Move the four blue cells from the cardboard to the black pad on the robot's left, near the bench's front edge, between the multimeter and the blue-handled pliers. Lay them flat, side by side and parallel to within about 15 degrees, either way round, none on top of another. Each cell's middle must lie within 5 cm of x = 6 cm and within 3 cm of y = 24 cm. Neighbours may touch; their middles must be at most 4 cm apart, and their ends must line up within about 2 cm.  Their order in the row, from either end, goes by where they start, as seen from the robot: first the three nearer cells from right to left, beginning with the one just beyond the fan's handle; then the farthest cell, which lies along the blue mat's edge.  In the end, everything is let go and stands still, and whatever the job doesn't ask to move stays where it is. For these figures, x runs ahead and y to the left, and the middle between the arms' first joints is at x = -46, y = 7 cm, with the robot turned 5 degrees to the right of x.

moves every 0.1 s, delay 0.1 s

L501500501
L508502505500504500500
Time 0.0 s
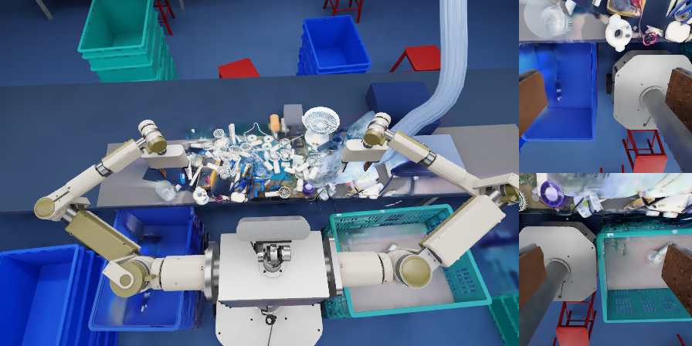C561 R595752393499600498600501504085 L413750385502600500600498504084

L513504511500509500500
L518507515499512500500
L523509519499515500500
L529512523500518501500
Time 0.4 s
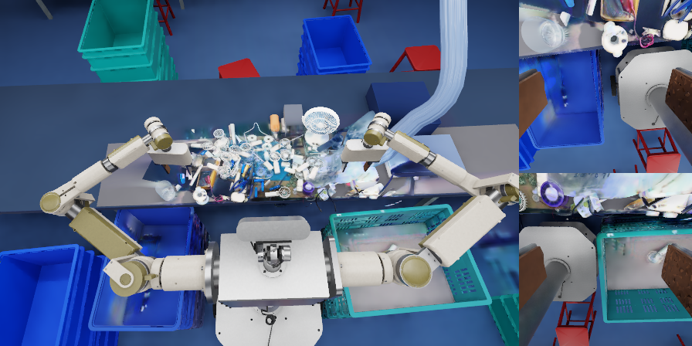C561 R595752393499600498600501504085 L416752390501600500600499490084

L535515524500521501500
L540518525499523500500
L545521525499525500500
L550525523499527501500
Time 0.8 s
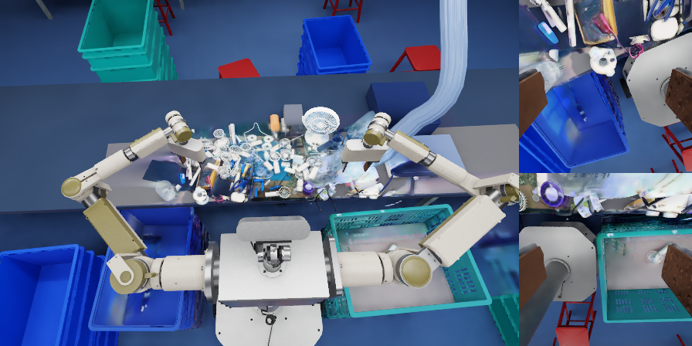C561 R595752393499600498600501504085 L429758402500600500591500459084

L555527520499528501500
L559529517499528500500
L561531513499529500500
L562532509499529500500
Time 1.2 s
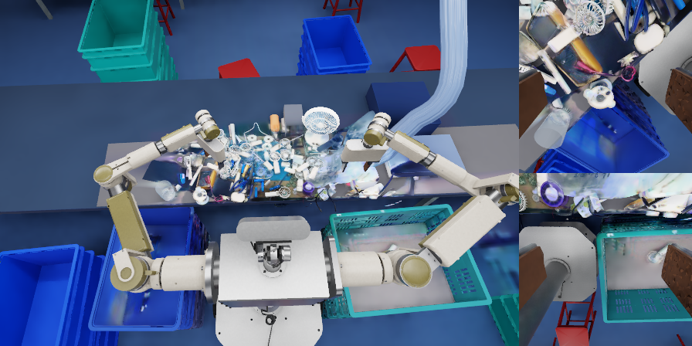C561 R595752393499600498600501504085 L450769412498600500566502425084

L563532504499528500500
L563531499499528499500
L561529495499527499500
L557527492499524499500
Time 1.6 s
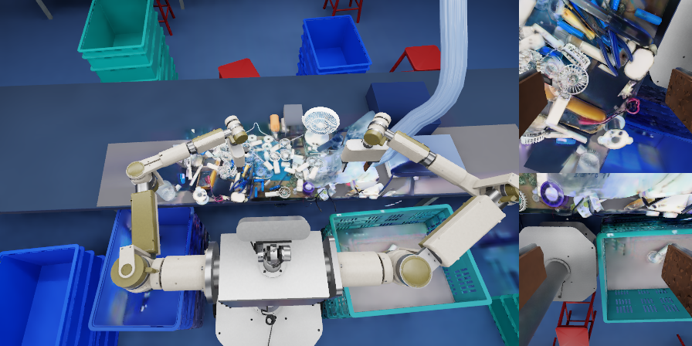C561 R595752393499600498600501504085 L474782416498600501529501404084

L554525489499522499500
L548522488499520499500
L542519487499517499500
L535515488499514499500
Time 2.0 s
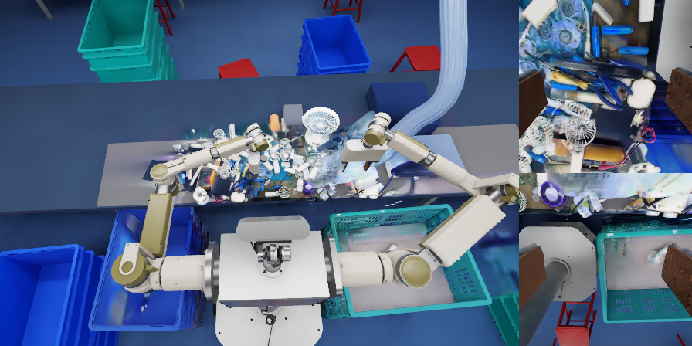C561 R595752393499600498600501504085 L493791414499600501498501400084

L526510489499510500500
L517506492499505500500
L509503495
L505501497
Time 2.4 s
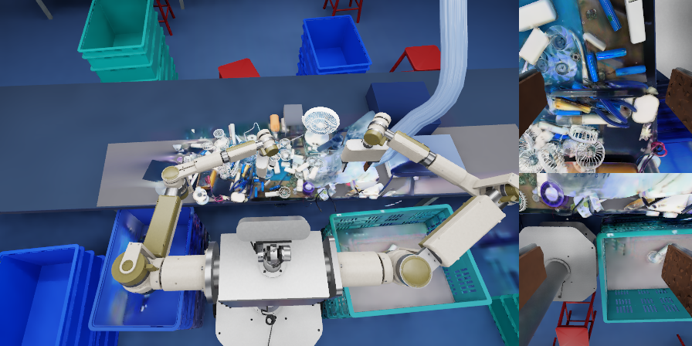C561 R595752393499600498600501504085 L501795412499600501486501401084

L504500497
L503500498
L504501497
L504501497
L502500498
hold
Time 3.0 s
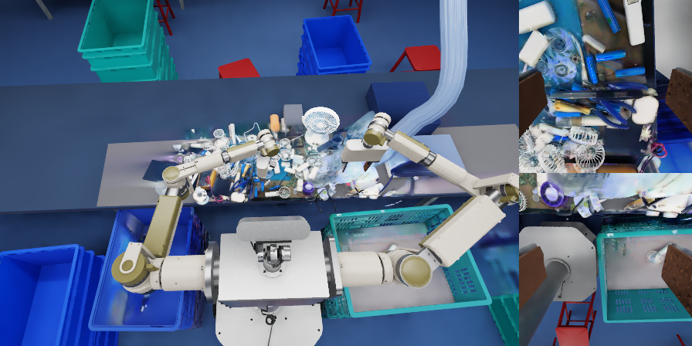C561 R595752393499600498600501504085 L502795412499600501486500401084

hold
L502503500500498500500
L507512499500493500500
L513523497500486500500
L517531495500481499500
L519536493500479499500
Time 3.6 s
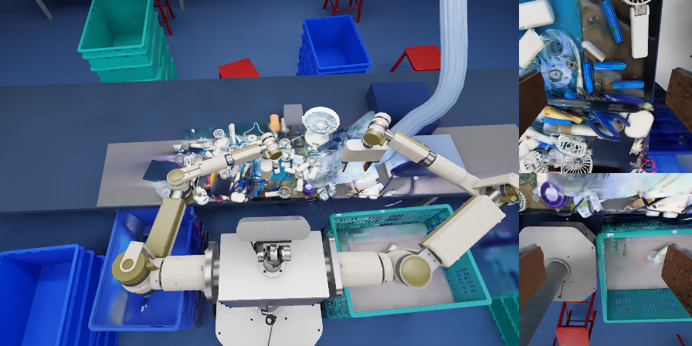C561 R595752393499600498600501504085 L506802411500600501501501400084

L518537490499479500500
L518533489499481500500
L514526490500484500500
L509516493500490500500
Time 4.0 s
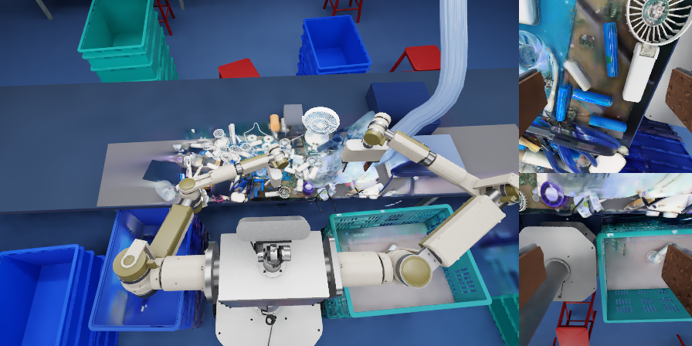C561 R595752393499600498600501504085 L513816408500600500531500405084

L504506497500497500500
hold
hold
hold
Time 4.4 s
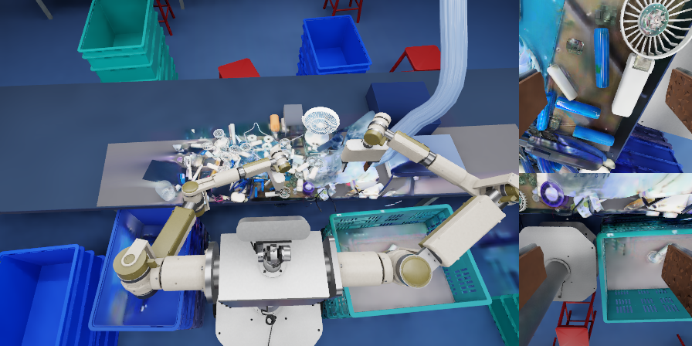C561 R595752393499600498600501504085 L515819407500600500537500407084

hold
L500502500500500500460
L501504501500500500460
L502505501499500500460
L502504501499500500471
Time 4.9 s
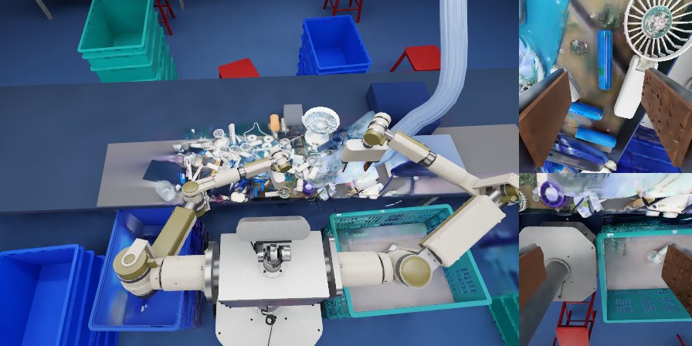C561 R595752393499600498600501504085 L515820408500600501537501407041

L502504501500500500486
L502503500
L501502500
L501502501
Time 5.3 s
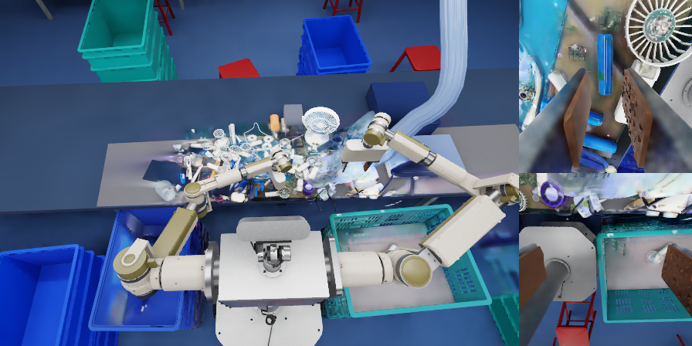C561 R595752393499600498600501504085 L515821408500600500537500407021

L501503501
L501503500
L501502500
L501502501
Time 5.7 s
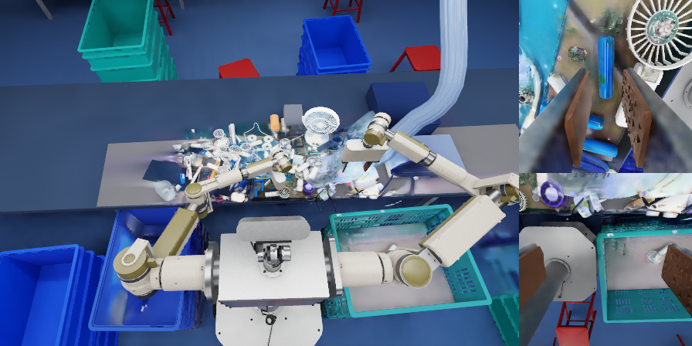C561 R595752393499600498600501504085 L516822408500600500537500407020

L501502501
L501502500
L501502500
L501502500
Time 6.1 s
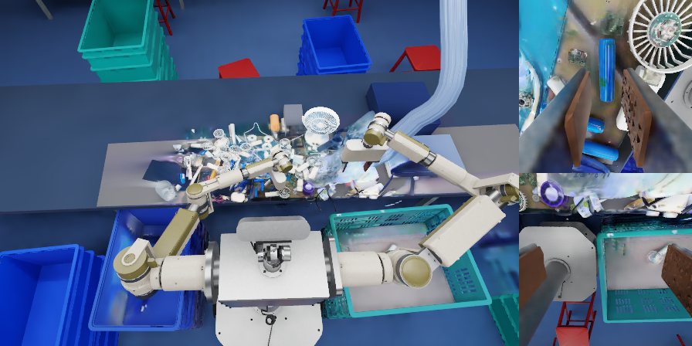C561 R595752393499600498600501504085 L516823409500600500537500407020

L501502500
L501502500
L501502501
L501502500
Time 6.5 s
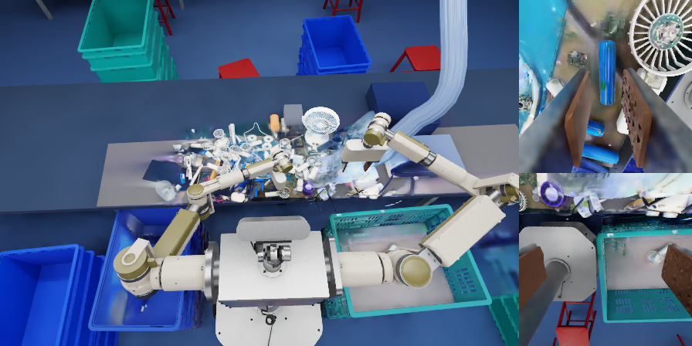C561 R595752393499600498600501504085 L516824409500600500537500407020

L501502500
hold
hold
hold
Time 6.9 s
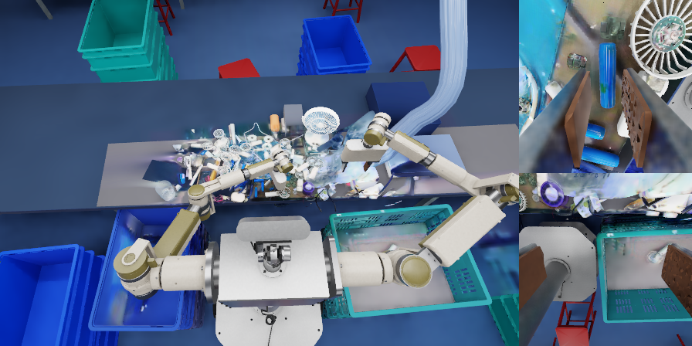C561 R595752393499600498600501504085 L517825409500600500537500407020

hold
L500505500
L500510499
L500512499
L500511499500501500500
L500509499
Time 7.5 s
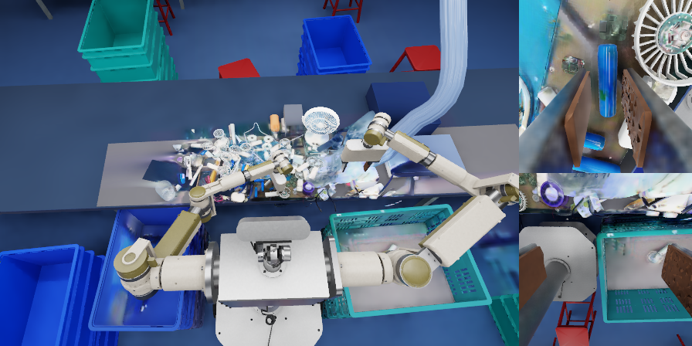C561 R595752393499600498600501504085 L517828409500600500537500407020

L500508500
L500504500500500500490
L500501500500500500490
hold
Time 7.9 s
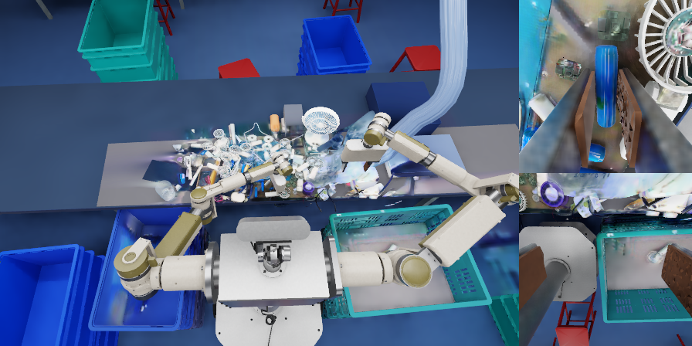C561 R595752393499600498600501504085 L517831409500600500536500407014

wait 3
L500495500
L500489500
L500488500
L500487500500500500507
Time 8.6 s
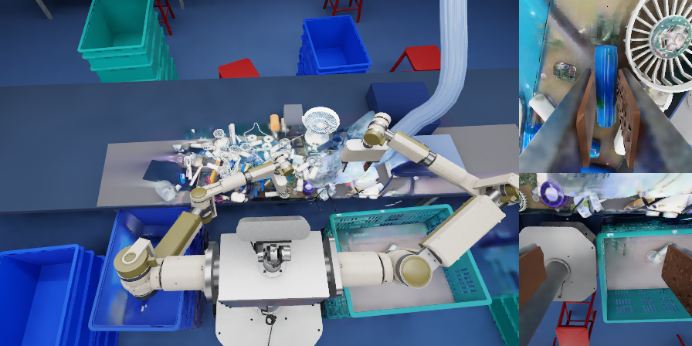C561 R595752393499600498600501504085 L518828408500600500535500406014

L500487500
L500486501
L500487501
L500488501
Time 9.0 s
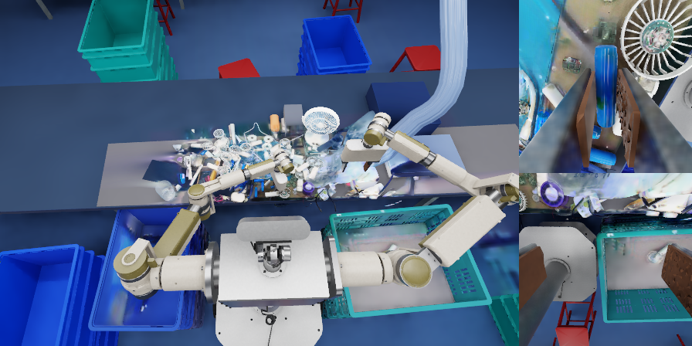C561 R595752393499600498600501504085 L518823408500600500535500406014

L500493501
L499498501
hold
hold
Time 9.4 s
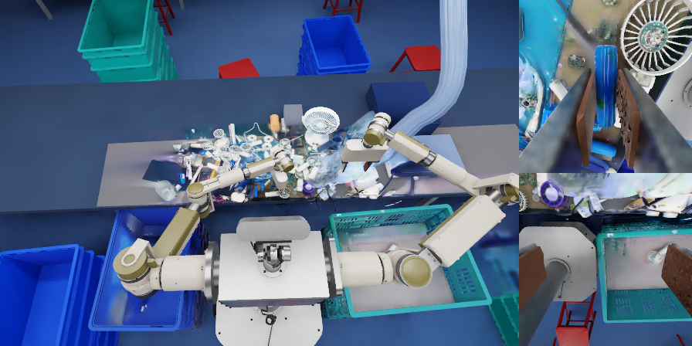C561 R595752393499600498600501504085 L518821408500600500535500406014

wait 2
L495500502500501500500
L481501508500505500500
L461503515500509500500
L443504520500511500500
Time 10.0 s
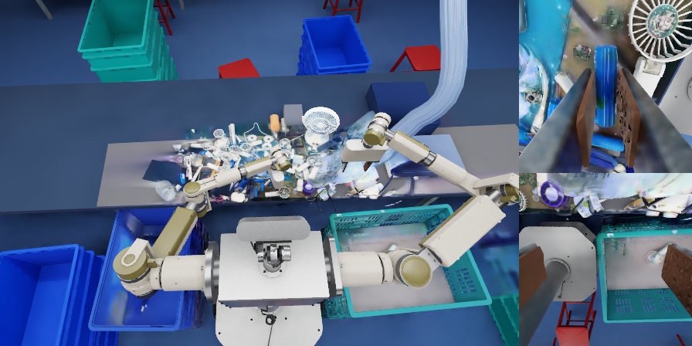C561 R595752393499600498600501504085 L512821410500600500530500405014

L429504521500514501500
L421502517500516501500
L418500512500516500500
L418498506500515500500
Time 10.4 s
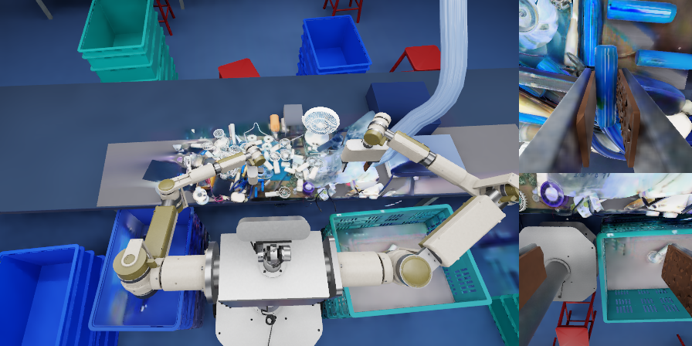C561 R595752393499600498600501504085 L483822416500600500507500400014

L424496500500514500500
L436495496500512500500
L451496495500509500500
L471498496500505500500
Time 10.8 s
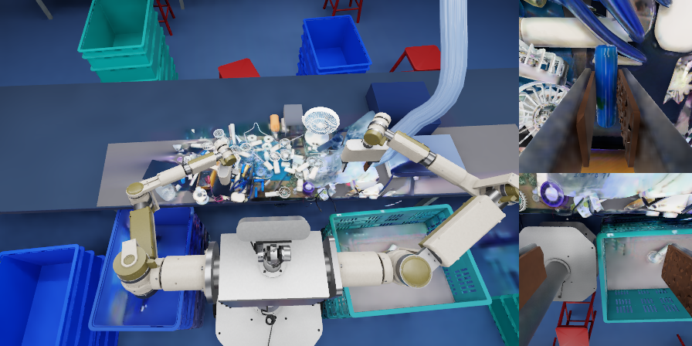C561 R595752393499600498600501504085 L455820414500600500486500401014

L488499499
L497499500
hold
hold
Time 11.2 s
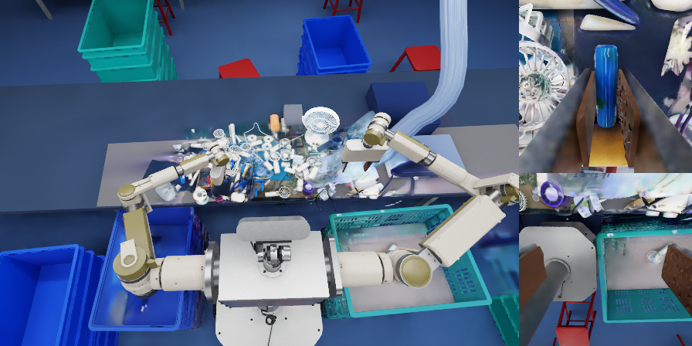C561 R595752393499600498600501504085 L449820414500600500484500401014

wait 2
L501505501
L502510502
L503512501
L503512501
L502513501
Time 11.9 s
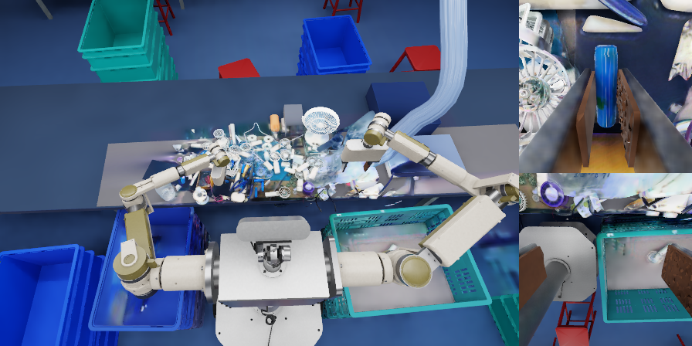C561 R595752393499600498600501504085 L450823415500600500484500401014

L501513501
L501511500
L500510500
L500509500
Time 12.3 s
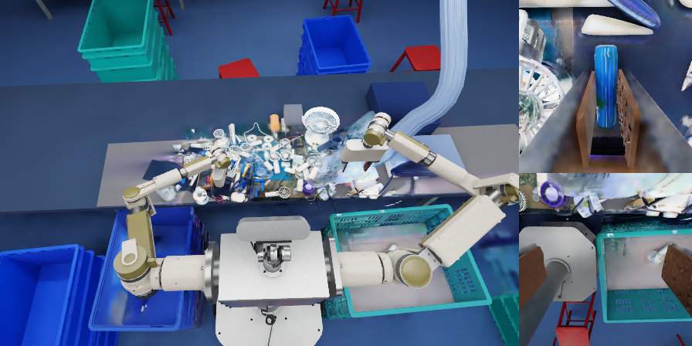C561 R595752393499600498600501504085 L450828415500600500484500401014

L500508499
L500504499500500500514
L500501500500500500505
hold
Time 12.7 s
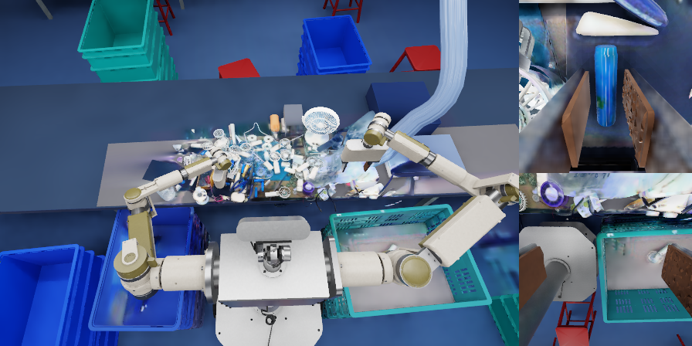C561 R595752393499600498600501504085 L450830415500600500484500401022

hold
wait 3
L500497500
L500494500
L500491500
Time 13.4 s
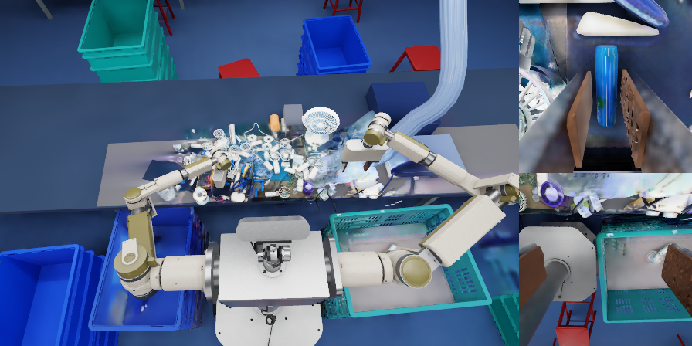C561 R595752393499600498600501504085 L450830415500600500484500401019

L500489500
L500488500500500500505
L500487500500500500505
L499487498
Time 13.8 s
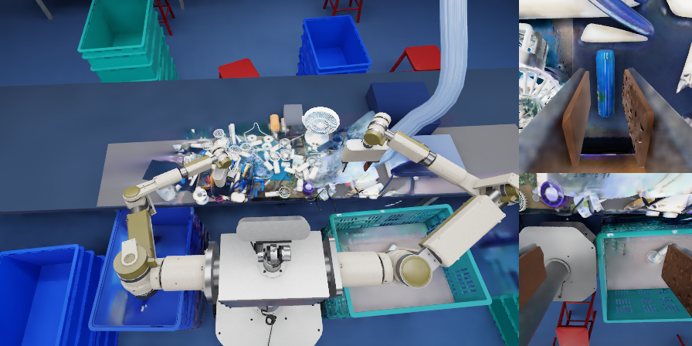C561 R595752393499600498600501504085 L451825415500600500483500401023

L499488497
L499489496
L499490496
L499495498
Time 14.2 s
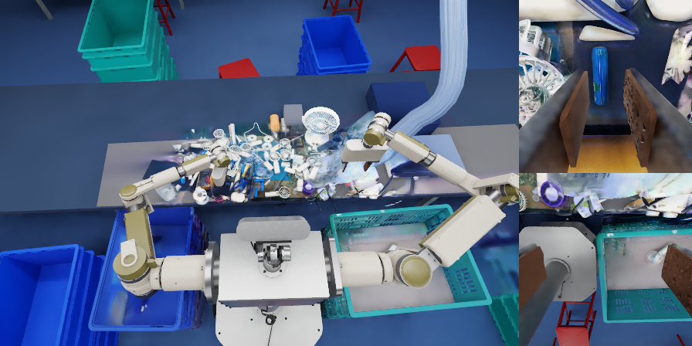C561 R595752393499600498600501504085 L451821413500600500483500401023

hold
hold
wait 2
L502500500500498500500
L505500500500495500500
